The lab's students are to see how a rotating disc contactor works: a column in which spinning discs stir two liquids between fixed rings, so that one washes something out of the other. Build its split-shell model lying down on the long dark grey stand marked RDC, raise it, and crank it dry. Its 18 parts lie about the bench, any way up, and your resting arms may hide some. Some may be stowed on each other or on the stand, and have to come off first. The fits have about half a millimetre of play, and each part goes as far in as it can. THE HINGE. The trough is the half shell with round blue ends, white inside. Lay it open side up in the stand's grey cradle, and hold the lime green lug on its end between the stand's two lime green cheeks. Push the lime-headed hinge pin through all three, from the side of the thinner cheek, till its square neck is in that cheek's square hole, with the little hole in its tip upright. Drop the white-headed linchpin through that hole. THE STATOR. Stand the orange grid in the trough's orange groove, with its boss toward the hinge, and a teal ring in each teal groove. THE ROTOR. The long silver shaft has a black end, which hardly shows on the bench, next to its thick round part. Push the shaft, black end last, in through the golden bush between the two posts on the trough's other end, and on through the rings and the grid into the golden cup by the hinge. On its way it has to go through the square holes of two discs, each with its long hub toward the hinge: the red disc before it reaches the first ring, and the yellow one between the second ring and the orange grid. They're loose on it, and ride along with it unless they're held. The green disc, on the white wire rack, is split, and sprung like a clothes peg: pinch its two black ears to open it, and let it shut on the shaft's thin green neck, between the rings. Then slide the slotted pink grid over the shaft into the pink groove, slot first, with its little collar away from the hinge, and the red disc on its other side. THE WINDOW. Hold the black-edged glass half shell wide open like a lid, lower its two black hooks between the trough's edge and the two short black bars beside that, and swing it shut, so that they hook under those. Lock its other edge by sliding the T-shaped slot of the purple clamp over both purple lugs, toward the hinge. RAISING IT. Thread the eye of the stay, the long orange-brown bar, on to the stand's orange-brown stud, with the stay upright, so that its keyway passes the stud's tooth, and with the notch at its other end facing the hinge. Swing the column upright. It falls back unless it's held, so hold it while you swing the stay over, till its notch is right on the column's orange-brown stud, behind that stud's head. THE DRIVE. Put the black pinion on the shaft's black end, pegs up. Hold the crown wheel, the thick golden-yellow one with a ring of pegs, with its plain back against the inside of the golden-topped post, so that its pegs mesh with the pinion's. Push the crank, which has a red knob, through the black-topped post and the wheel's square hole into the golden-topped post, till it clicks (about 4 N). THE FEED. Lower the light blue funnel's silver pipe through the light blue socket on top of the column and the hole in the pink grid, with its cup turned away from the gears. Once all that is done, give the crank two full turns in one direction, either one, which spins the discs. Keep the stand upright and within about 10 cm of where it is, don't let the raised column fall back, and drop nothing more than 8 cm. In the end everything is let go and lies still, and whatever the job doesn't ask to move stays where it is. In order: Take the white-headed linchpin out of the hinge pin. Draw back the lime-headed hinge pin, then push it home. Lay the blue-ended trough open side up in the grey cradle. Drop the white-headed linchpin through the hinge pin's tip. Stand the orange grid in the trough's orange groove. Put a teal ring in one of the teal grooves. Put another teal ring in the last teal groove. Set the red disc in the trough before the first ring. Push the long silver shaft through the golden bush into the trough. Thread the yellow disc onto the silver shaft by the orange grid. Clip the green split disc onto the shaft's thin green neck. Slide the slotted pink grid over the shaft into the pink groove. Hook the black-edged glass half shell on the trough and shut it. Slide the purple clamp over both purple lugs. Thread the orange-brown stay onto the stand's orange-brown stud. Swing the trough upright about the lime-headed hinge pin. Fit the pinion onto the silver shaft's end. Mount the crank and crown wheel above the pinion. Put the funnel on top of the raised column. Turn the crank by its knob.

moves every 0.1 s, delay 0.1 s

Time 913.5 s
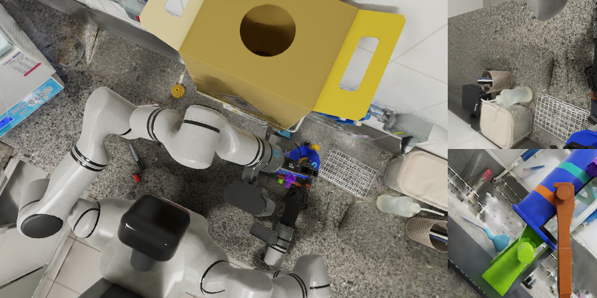C583 R567721244539506592564427477022e559673182 L550652254569570483433571523034e450623280

R491500482 L498500501
R491500483 L499500501
R492500485 L499500501
R494500488e497500487 L499500501
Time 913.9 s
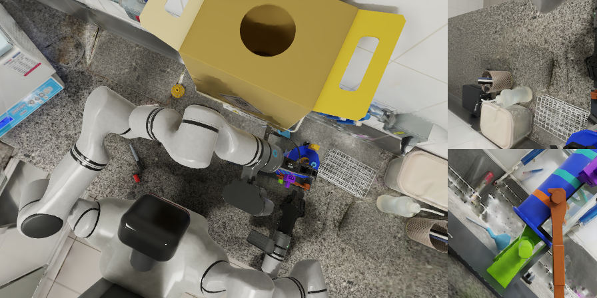C583 R564721238539506592564427477022e558675179 L549652254569570483434571523034e450623281

R496500493e499499489 L499500501
R499500496 L498500501
L498500501
L497500502
